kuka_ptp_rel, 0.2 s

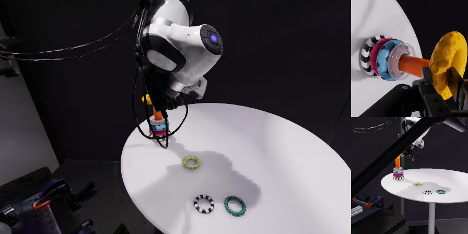R joints -1 14 -15 -120 58 112 -38, 570 18 233, 13 74 -66, 13 65 75, 24. Camera 180 -472 501, 61 63 -48, 71 -70 -1

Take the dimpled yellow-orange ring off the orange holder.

PTP_REL {A1 -1.48, A2 1.59, A3 -0.59, A4 -3.17, A5 -0.05, A6 1.41, A7 -5.61}
GRIP(0.3)
